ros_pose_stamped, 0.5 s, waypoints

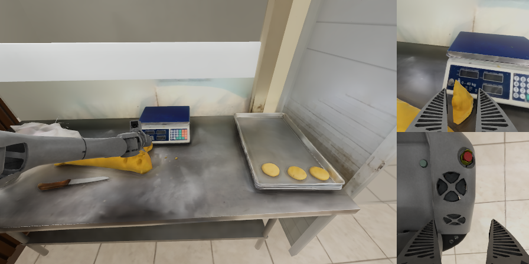R -23 -230 -401, -2 0 -100, 0 -100 0, 119. L 774 320 80, 81 14 -57, 19 -98 3, 67. Base. Camera 56 23 647, 81 -1 -59, -1 -100 0
right_pose: {position: {x: -0.0228, y: -0.2299, z: -0.4015}, orientation: {x: -1.000, y: 0.000, z: 0.012, w: 0.002}}
right_gripper: {position: 0.1194}
left_pose: {position: {x: 0.7740, y: 0.3203, z: 0.0798}, orientation: {x: -0.881, y: -0.093, z: -0.463, w: 0.031}}
left_gripper: {position: 0.0670}
base: {forward: 0.0000, left: 0.0000, turn_left: 0.000}

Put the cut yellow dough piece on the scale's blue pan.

right_pose: {position: {x: -0.0227, y: -0.2298, z: -0.4015}, orientation: {x: -1.000, y: -0.001, z: 0.012, w: 0.002}}
right_gripper: {position: 0.1192}
left_pose: {position: {x: 0.7739, y: 0.3193, z: 0.0486}, orientation: {x: -0.881, y: -0.093, z: -0.463, w: 0.031}}
left_gripper: {position: 0.0686}
base: {forward: -0.0002, left: 0.0002, turn_left: 0.000}
